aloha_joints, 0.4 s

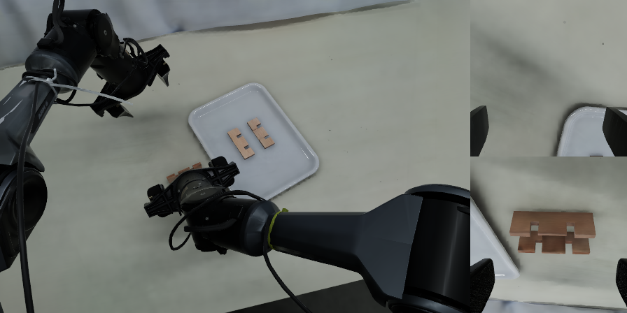R joints 59 123 -77 -54 29 -95, 316 77 67, 57 17 -80, -32 95 -3, 92. L joints -14 132 -112 -7 62 -49, 491 145 106, 20 -16 -97, 54 -80 24, 85. Camera 78 21 653, 42 -6 -90, -13 -99 0
[-0.242, 2.303, -1.954, -0.119, 1.079, -0.849, 0.85, 1.035, 2.154, -1.351, -0.937, 0.509, -1.653, 0.93]

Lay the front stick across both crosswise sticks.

[-0.242, 2.303, -1.954, -0.119, 1.079, -0.849, 0.86, 1.019, 2.249, -1.349, -1.089, 0.448, -1.479, 0.91]
